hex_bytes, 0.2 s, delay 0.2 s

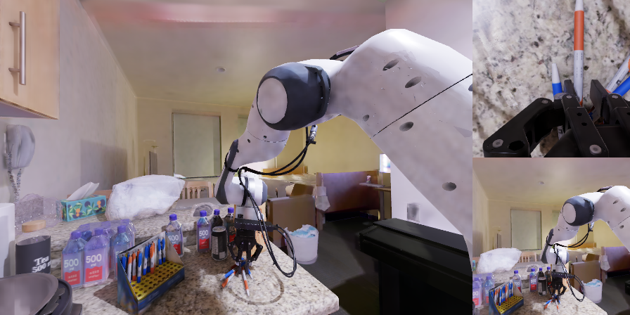R 17 397 638, -11 95 -28, -98 -15 -12, 23. Camera 417, 0 -1 100, 100 2 0

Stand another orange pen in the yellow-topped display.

8088007F7800800800BB7
